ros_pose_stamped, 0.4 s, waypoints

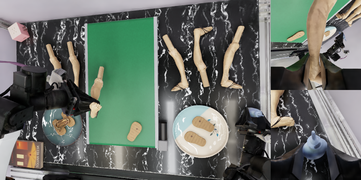R 361 -494 43, 93 -27 -24, -28 -96 -1, 44. L 404 51 194, 5 -53 -85, 69 -59 41, 20. Camera 453 -198 705, -1 20 -98, -1 -98 -20
right_pose: {position: {x: 0.3606, y: -0.4942, z: 0.0427}, orientation: {x: 0.781, y: -0.112, z: 0.609, w: 0.083}}
right_gripper: {position: 0.0437}
left_pose: {position: {x: 0.4036, y: 0.0515, z: 0.1940}, orientation: {x: 0.888, y: 0.367, z: -0.079, w: 0.265}}
left_gripper: {position: 0.0200}

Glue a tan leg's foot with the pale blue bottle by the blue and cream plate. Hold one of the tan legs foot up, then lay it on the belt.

right_pose: {position: {x: 0.3605, y: -0.4940, z: 0.0426}, orientation: {x: 0.781, y: -0.111, z: 0.609, w: 0.083}}
right_gripper: {position: 0.0762}
left_pose: {position: {x: 0.4036, y: 0.0515, z: 0.1940}, orientation: {x: 0.888, y: 0.367, z: -0.078, w: 0.265}}
left_gripper: {position: 0.0000}
